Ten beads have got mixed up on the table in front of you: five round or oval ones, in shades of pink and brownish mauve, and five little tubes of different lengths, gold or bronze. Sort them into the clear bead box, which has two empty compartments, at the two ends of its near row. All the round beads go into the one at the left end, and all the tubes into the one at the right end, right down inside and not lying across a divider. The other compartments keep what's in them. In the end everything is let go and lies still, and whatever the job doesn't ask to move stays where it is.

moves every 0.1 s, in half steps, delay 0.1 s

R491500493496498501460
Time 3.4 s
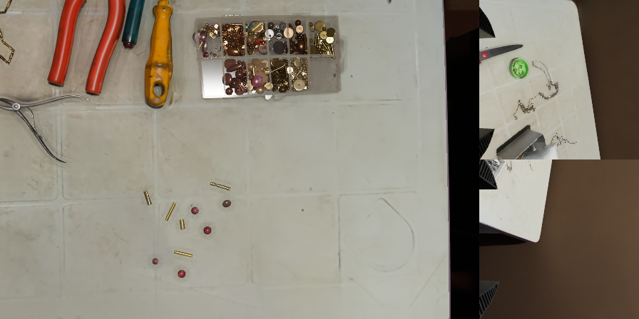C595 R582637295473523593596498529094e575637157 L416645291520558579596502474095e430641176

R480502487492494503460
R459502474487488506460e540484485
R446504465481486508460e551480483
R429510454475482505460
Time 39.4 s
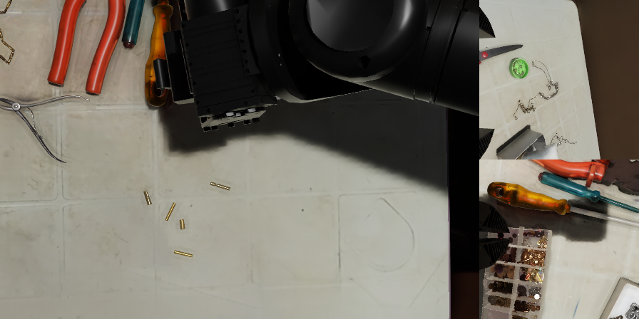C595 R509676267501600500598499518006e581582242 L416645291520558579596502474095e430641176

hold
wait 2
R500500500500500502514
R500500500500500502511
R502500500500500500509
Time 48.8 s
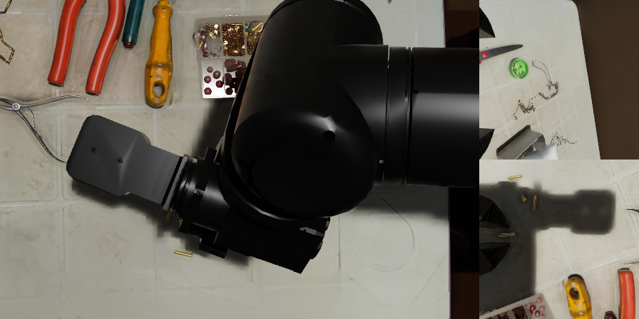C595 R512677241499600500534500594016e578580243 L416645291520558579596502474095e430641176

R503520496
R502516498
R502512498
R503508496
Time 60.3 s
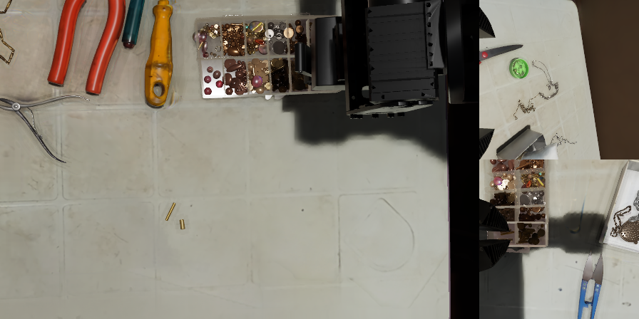C595 R537676270500600500600500504009e602585229 L416645291520558579596502474095e430641176

hold
hold
hold
R495488495
R489474490500502500500
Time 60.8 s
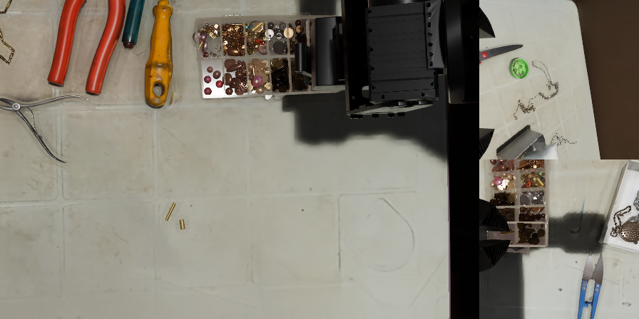C595 R537676269500600500600500504010e602585229 L416645291520558579596502474095e430641176

R463476473502512500500
R444486454502520500500
R423498427500522502500
R416502422500524502500
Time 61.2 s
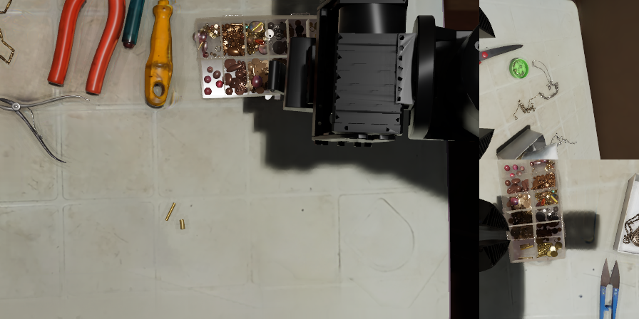C595 R532672265501600501600499495010e603586228 L416645291520558579596502474095e430641176

R412502418498524502500
R412502420498524502500e451530522
R412500420500524502500e438528526
R418504418500522500500
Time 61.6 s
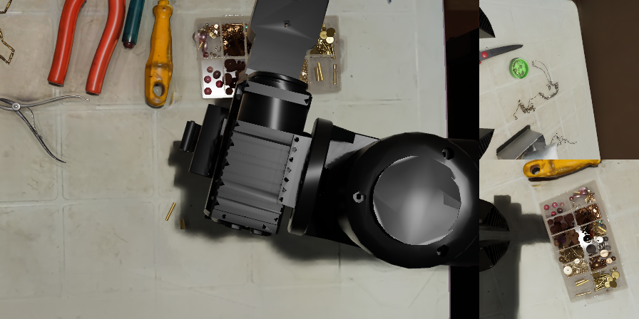C595 R512672248500600501596500472010e594594231 L416645291520558579596502474095e430641176

R435508429498518500500
R449512443498514500500
R474516468500510500500e461494519
R489518480e475478521
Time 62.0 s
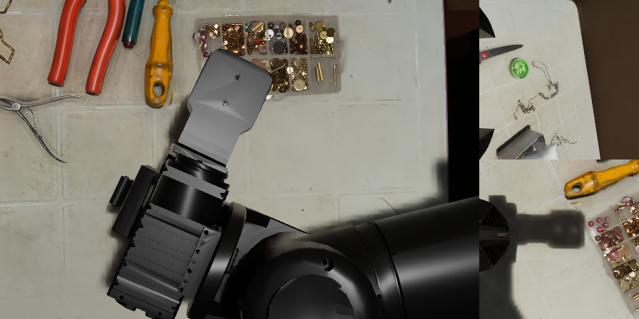C595 R500673236499600500591501459010e582601234 L416645291520558579596502474095e430641176

R502510498
R501504496
R502504498
R502504498
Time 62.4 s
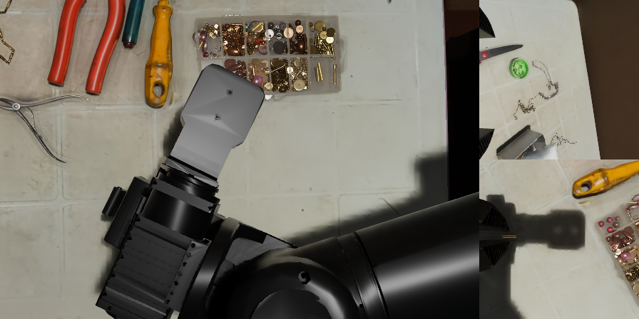C595 R499674235500600501591501459010e580598236 L416645291520558579596502474095e430641176

R502504498
R502504498
hold
hold
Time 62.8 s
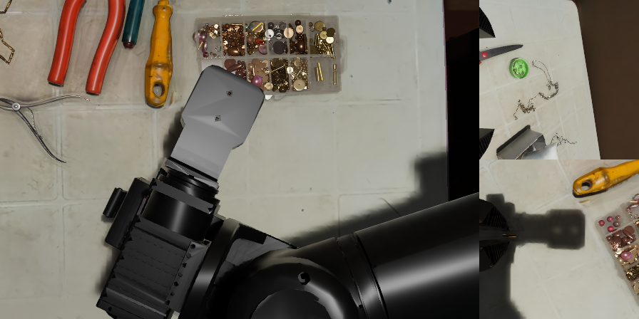C595 R499674235500600501591500459010e580598236 L416645291520558579596502474095e430641176

hold
R498512500500502500500
R498526500
R500530498
R500528498e488486511
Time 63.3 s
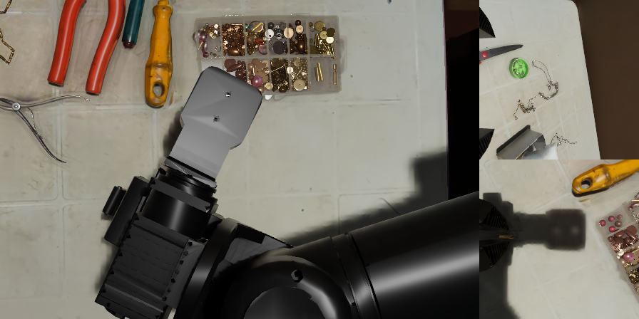C595 R499677235500600501591501458010e579599236 L416645291520558579596502474095e430641176

R500520498e488478515
R504510503
R502506500
R500504500
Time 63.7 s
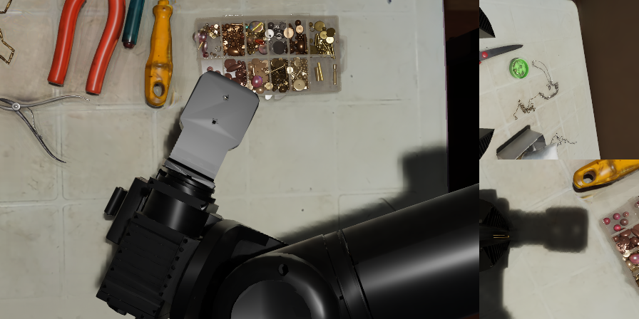C595 R499681235500600501591501458010e577597238 L416645291520558579596502474095e430641176

R500504500498500500490e495486507
R500504500498500500490e495484509
R506504499500500498495
R506504499
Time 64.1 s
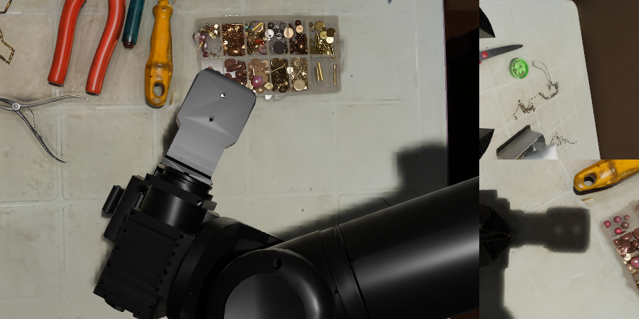C595 R498681235499600500591501458002e576595239 L416645291520558579596502474095e430641176

R504504499
R504504499
R504504499
R504504499
R504504499
R504504499
R508484501
R512466504498498500499
R532452531500486500499
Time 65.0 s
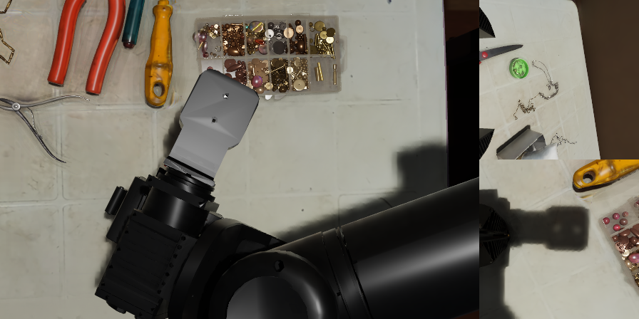C595 R499680235500600500591500459002e578593239 L416645291520558579596502474095e430641176

R551448555502478502499
R578466583502476500499
R590484593502474500499
R602494600502476500499
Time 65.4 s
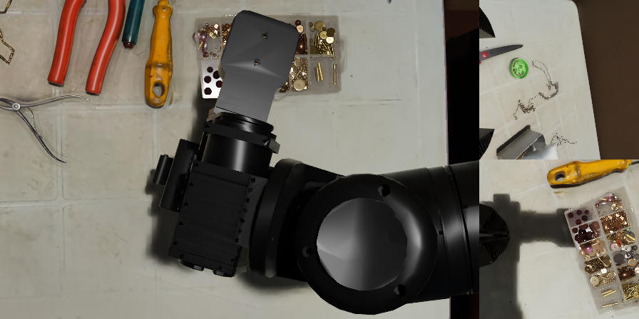C595 R511672245500600499597500476002e590583237 L416645291520558579596502474095e430641176

R604500595500474500499e559472470
R593504585500476498499e537486477
R576504579502480500499
R551512555502484500499
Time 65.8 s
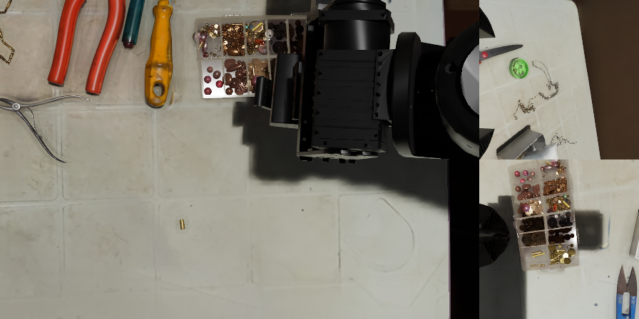C595 R530673262500600499600500495002e601577233 L416645291520558579596502474095e430641176

R537520539502490498499
R518522513500492498499
R508516503500494500499
R502510498
